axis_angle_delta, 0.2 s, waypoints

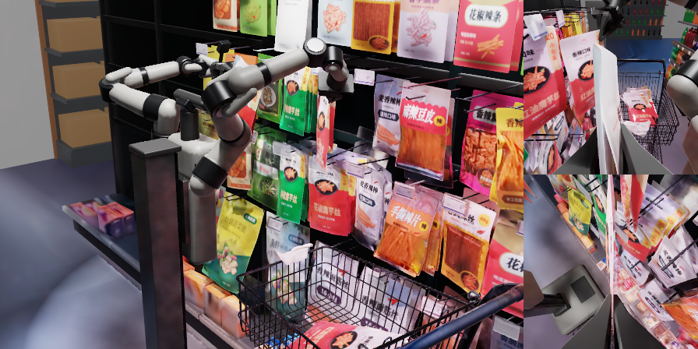R 346 -300 1363, 34 59 -73, 82 -57 -8, 1. L 302 120 1375, 3 -100 -6, -100 -3 0, 13. Base. Camera -883 -1585 1768, 57 75 -34, 80 -60 0

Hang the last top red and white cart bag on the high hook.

right position: 0.9 1.2 0.5; rotation: -0.78 0.61 -0.12 0.7; gripper: 0.0
left position: 0.1 0.0 0.1; rotation: -0.86 0.08 -0.51 0.4; gripper: 0.0
base: 0.0 0.0 0.0
